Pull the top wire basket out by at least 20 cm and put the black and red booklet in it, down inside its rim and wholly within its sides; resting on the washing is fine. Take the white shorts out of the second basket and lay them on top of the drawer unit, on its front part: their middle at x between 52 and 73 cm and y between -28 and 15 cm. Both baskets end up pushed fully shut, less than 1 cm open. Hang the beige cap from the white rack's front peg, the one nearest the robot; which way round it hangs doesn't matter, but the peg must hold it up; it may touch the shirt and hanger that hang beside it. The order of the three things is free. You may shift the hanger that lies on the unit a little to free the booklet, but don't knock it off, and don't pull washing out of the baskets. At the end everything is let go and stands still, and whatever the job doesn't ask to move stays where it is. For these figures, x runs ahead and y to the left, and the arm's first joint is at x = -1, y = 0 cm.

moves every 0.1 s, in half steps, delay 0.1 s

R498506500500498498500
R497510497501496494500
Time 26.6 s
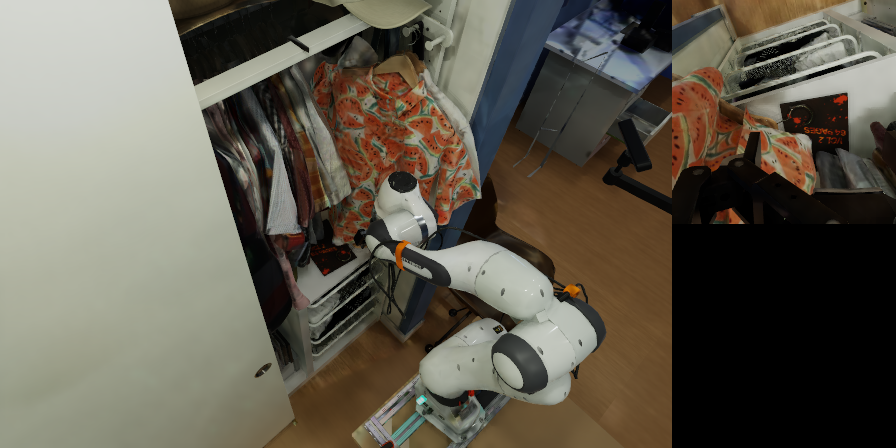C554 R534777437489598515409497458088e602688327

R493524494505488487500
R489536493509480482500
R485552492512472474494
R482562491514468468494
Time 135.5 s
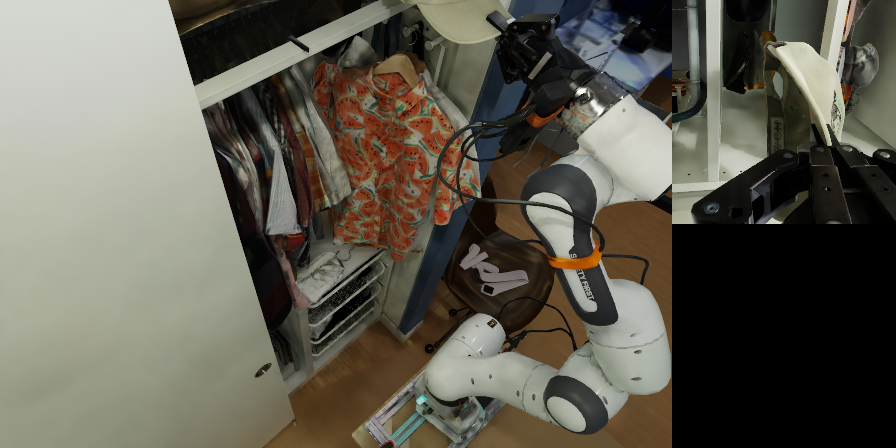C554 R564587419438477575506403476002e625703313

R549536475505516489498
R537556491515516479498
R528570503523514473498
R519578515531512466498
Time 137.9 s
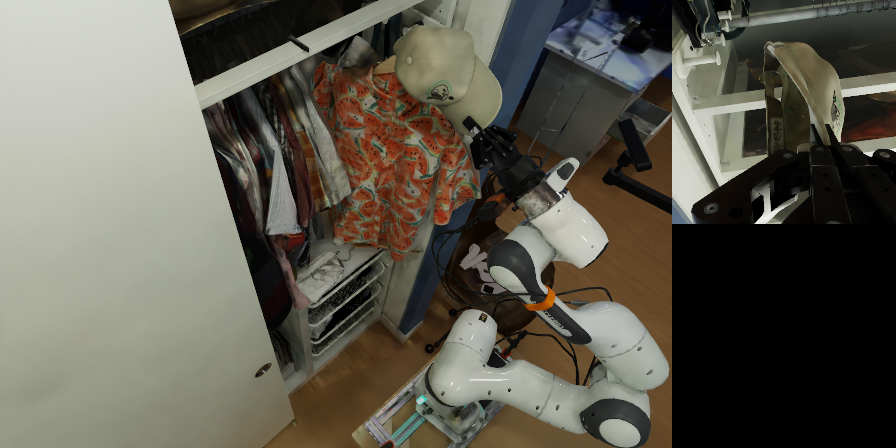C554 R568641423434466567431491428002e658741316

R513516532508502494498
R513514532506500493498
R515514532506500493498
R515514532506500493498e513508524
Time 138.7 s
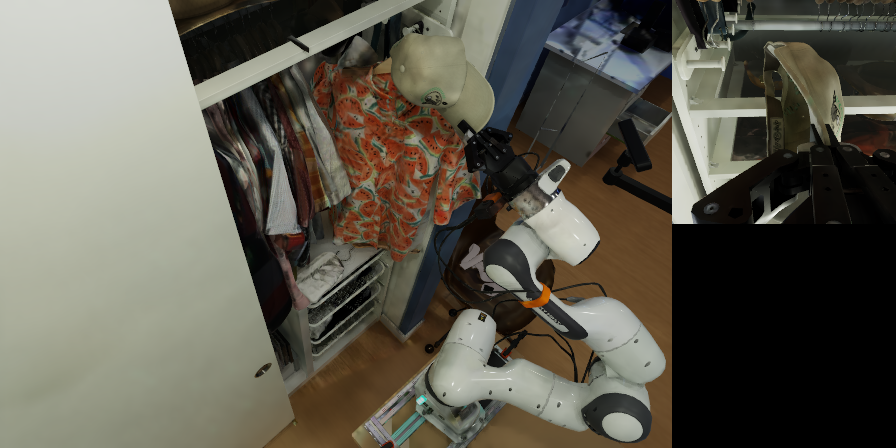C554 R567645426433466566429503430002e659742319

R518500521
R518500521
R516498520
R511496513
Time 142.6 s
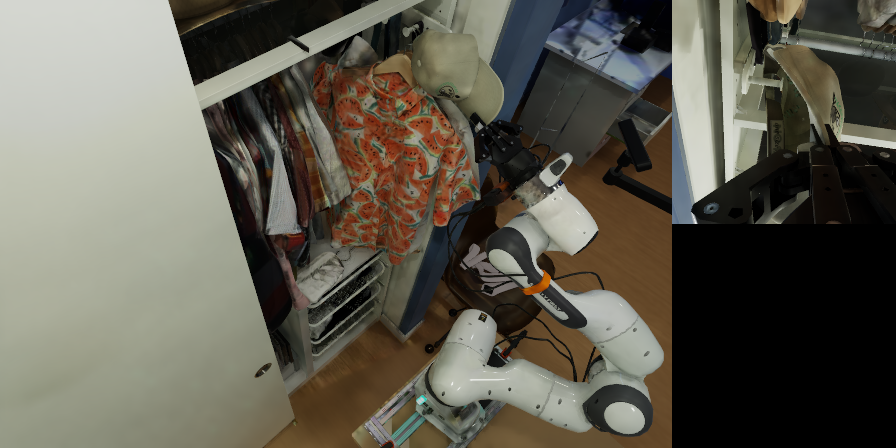C554 R577653441439466572421513440002e659742319

R489546512491506504498
R489548512491506504498
R487550513489506503498
R489548512489506503498
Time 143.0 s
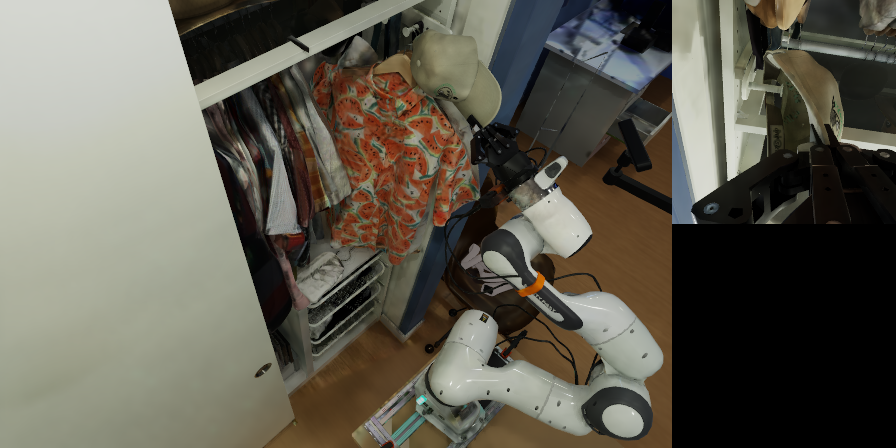C554 R576655441441467573420512441002e658740317

R491542512491504502498
R493538511491504502498
R496534509493502502498
R496532507493502502498
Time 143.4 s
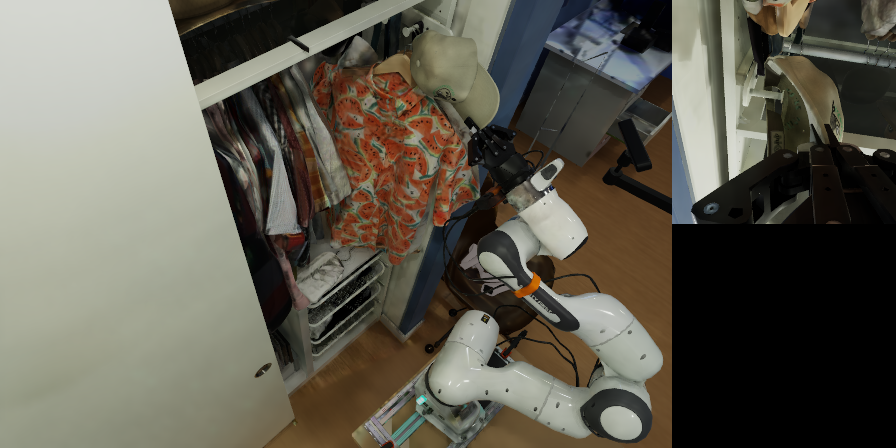C554 R576656442442467574420511442002e657738315

R496532507493502502498
R496530507493502502498
R499524506
R499518504
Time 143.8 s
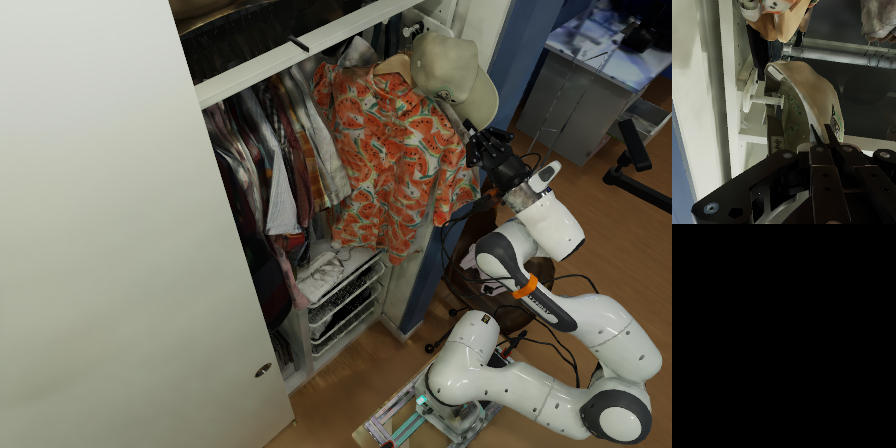C554 R575659442442468575419509442003e656738314

R501512504
R501506502
hold
hold
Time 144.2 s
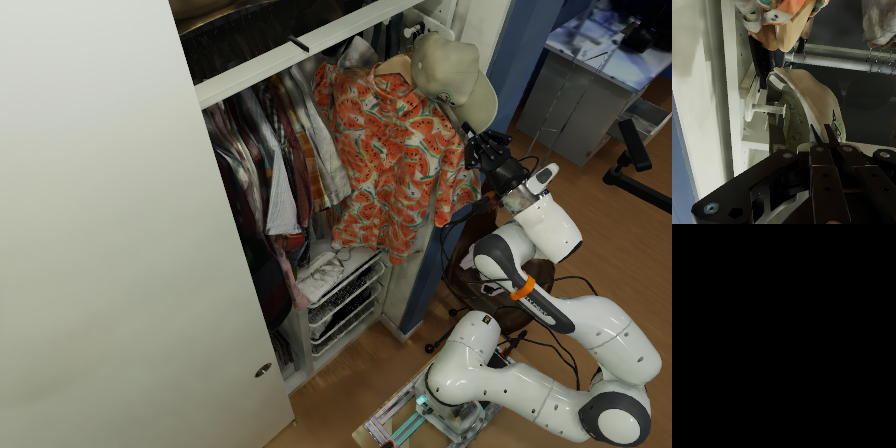C554 R575661443443469576419508442003e655737313

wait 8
R486512505496504499498
R472528512494510501498
R459544517490514500498
R449556525485520501498
R444566534482524500498
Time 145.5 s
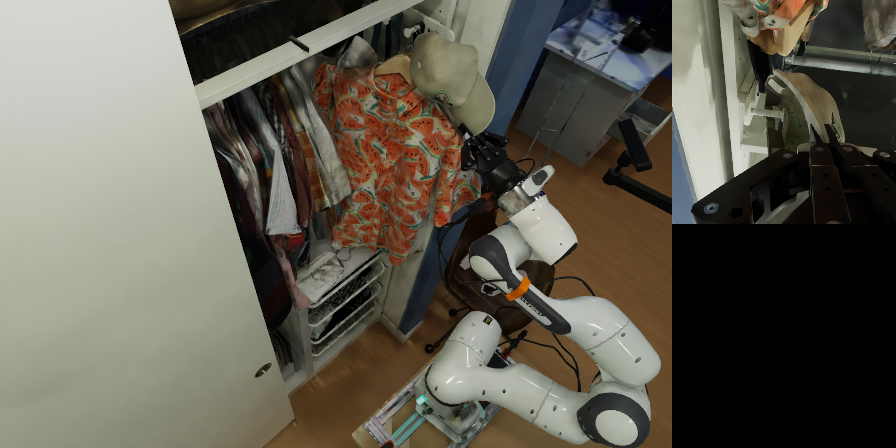C554 R573662443445469577418507444003e651733310

R439574541480524499498
R437580548476526496498
R435582554476528496497
R440570553480528497500
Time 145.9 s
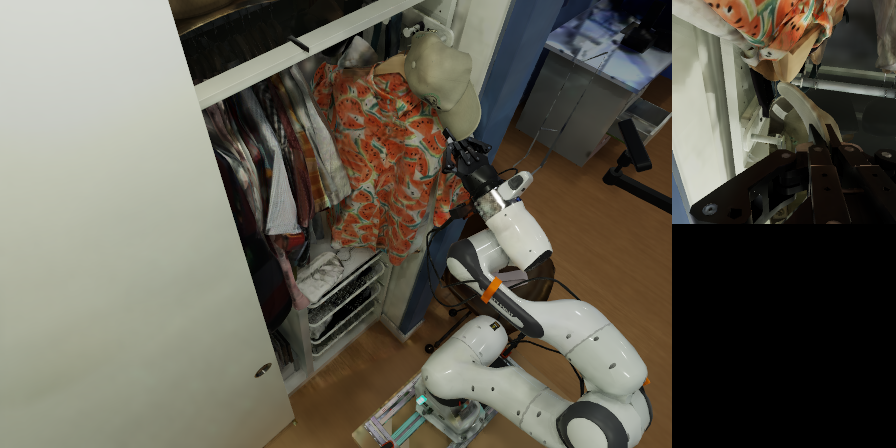C554 R566669446453476585412503453005e634719301

R444560552482530498495
R452554554484528496495
R460552554487528495495
R466548556489528493495
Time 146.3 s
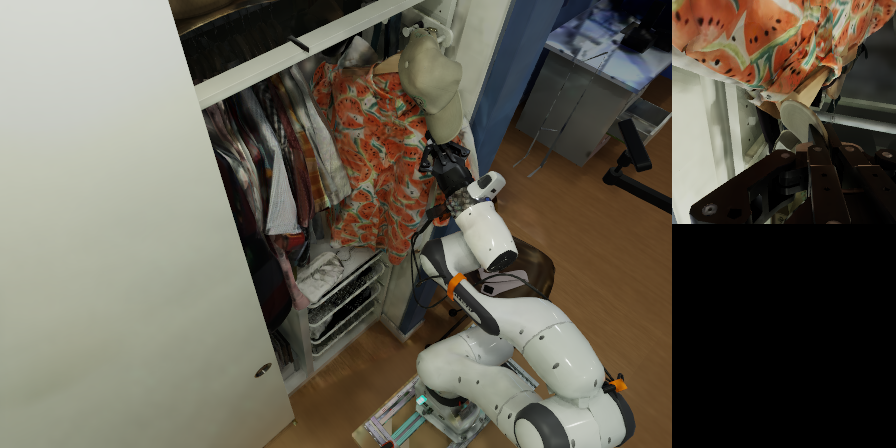C554 R558677452466485593406501466005e610707296

R468544556489526493495
R477534546491518496535
R484524533495510497535
R490514522496504499535
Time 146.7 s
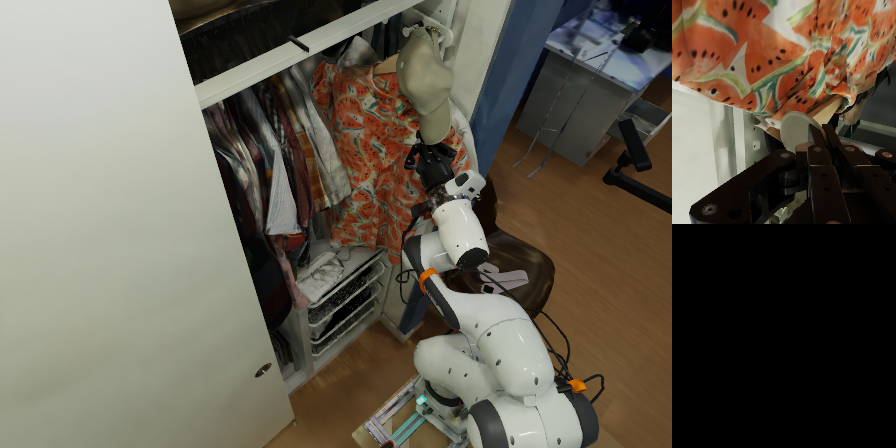C554 R554682458477491597403503478010e591703295

R493496511501500502524
R494482501505500503512
R495478497505498503500
R493478496506498501500
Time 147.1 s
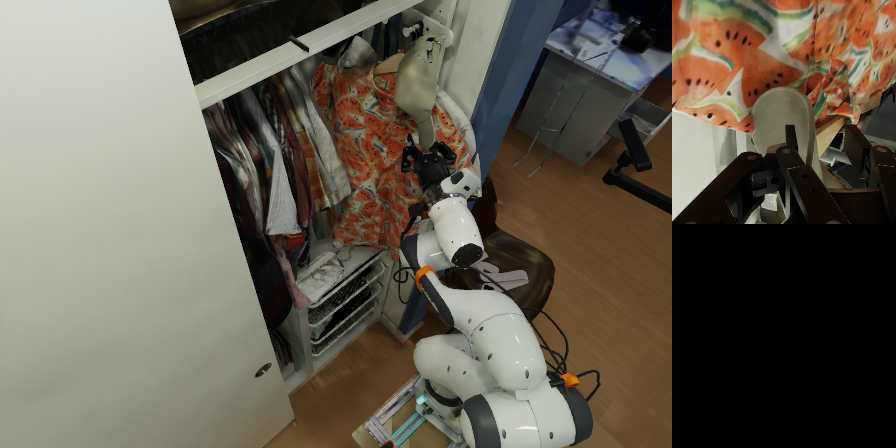C554 R554686460479494598402503479040e589701297

R495480497506498499500
R494486499
R494492499
R496498501
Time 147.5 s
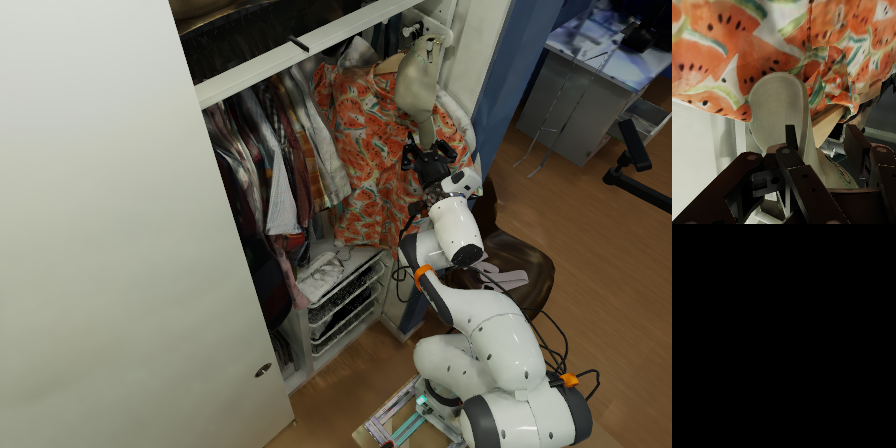C554 R554683459479492597402502479040e588701297

R495500503
R499516494
R502532484
R506546475
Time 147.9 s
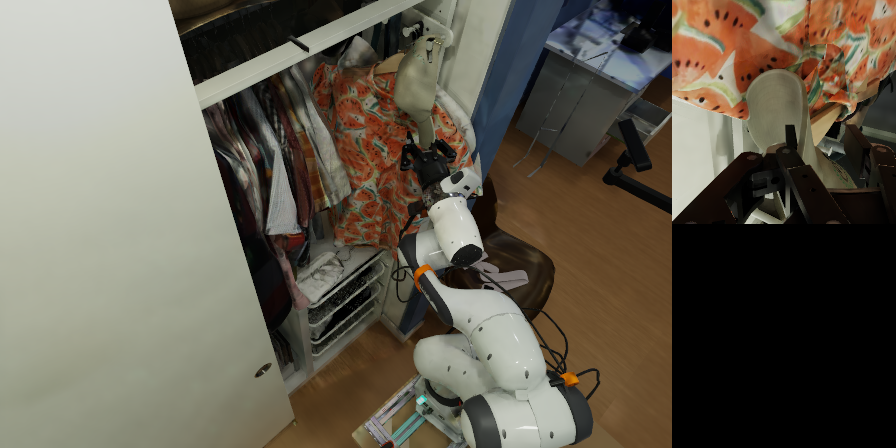C554 R553683459478491597402503478040e589701297

R508558465
R511558447495502497506
R511552429491502494506
R510538408486502488518
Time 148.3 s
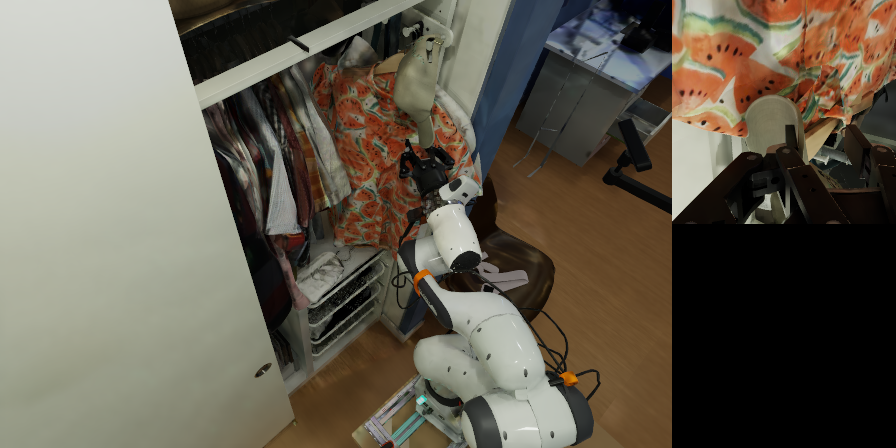C554 R553689458477492597403503477043e590703295

R510530398483502486513
R514524399485502486511
R518520418490502491500
R520524433490502491512
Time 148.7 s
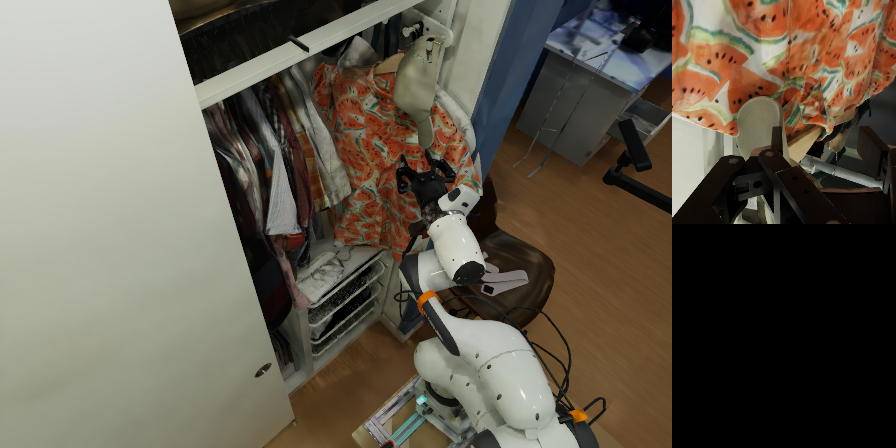C554 R552691447477501597403508477058e594714285

R521530447490504491512
R519528457490504491512
R518524459492502492500
R518522461494502492500
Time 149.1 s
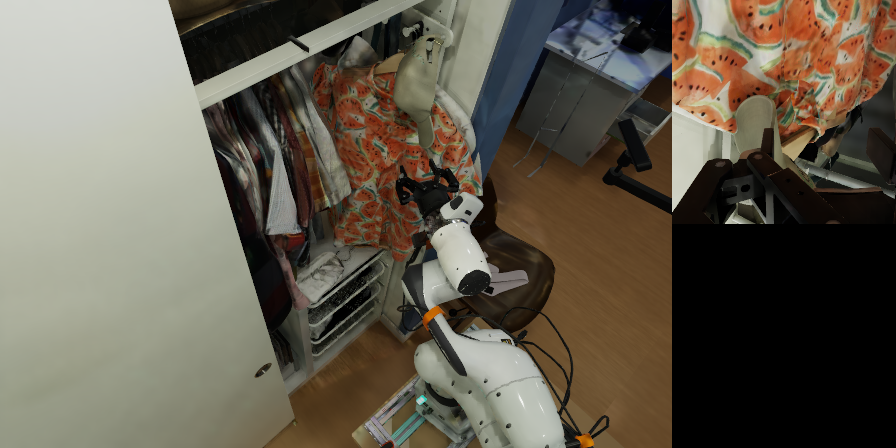C554 R552692441477506597403510476070e598723279

R517522463494502492500
R519522465494504492500
R519522465494504492500
R520518470495504495500
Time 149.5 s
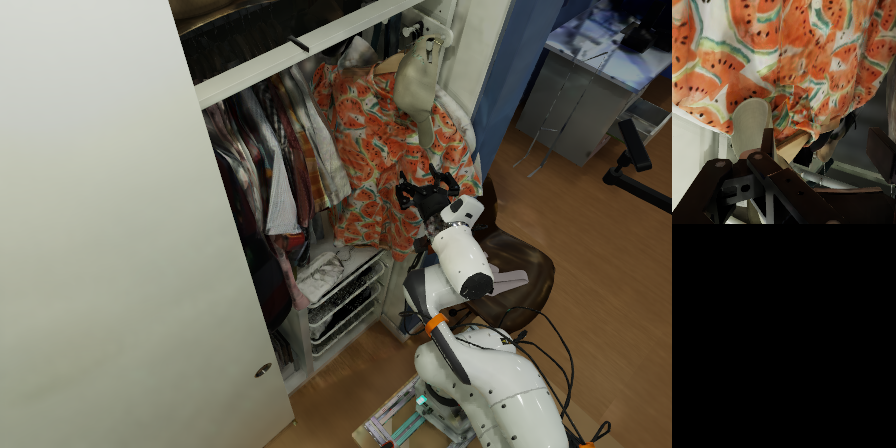C554 R552693438476509597404511475070e601727276

R518516476497504495500
R519514480
R518516484
R520516486
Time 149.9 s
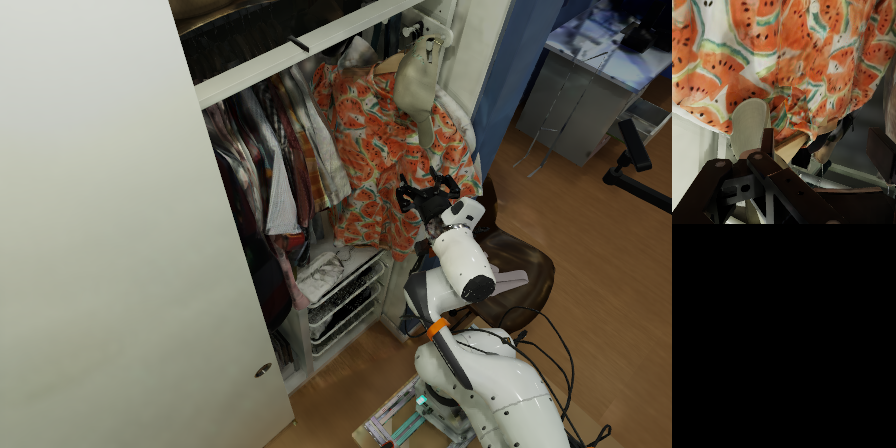C554 R552693436476510597404512475070e602729275

R520516486
R517514488
R513512489
R506508491
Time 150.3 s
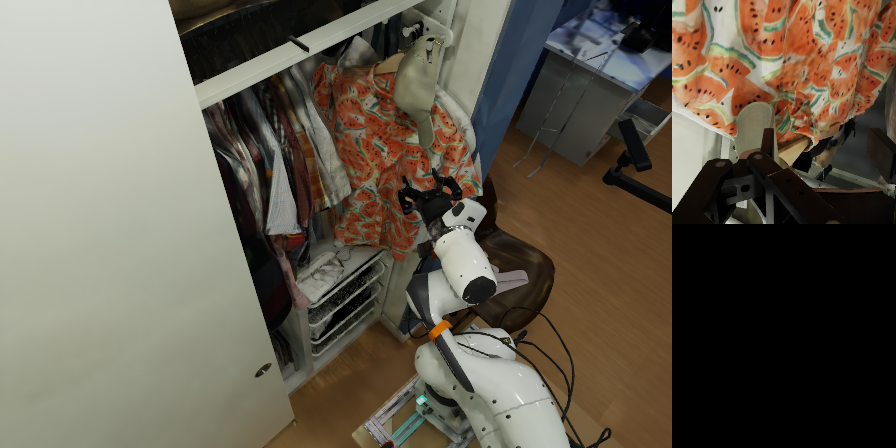C554 R554695435478512597404514476070e602731274

R501504496
hold
R497498503
R497498505
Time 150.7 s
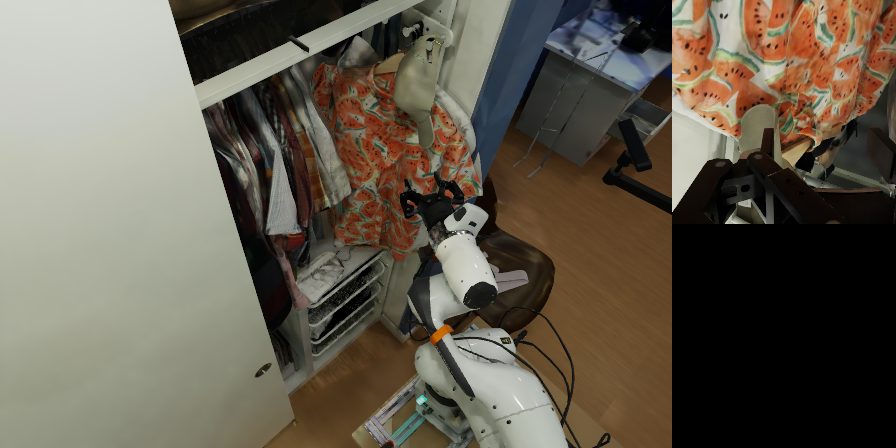C554 R555696434478511597404514477070e603734273

R497498505
R497498505
R497498505
R497498505
R497498505
R497498505
R497498505
R497498505
R497496503
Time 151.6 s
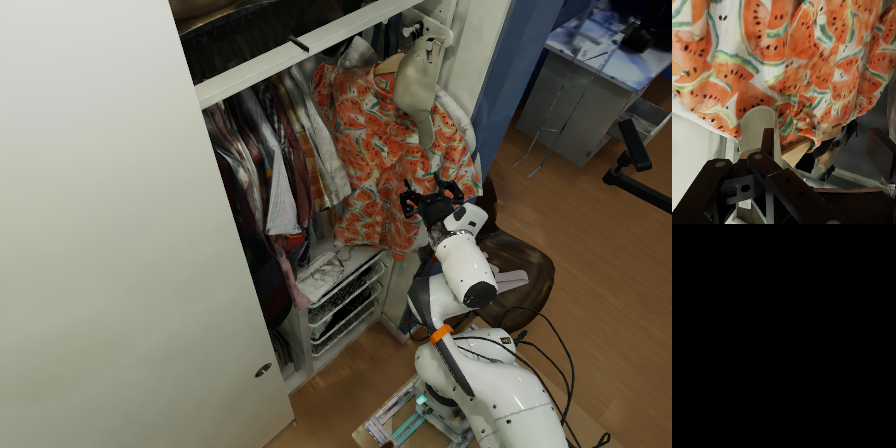C554 R555696434478511597404513477070e603734273

R498494501
R498494501
R500496500
hold
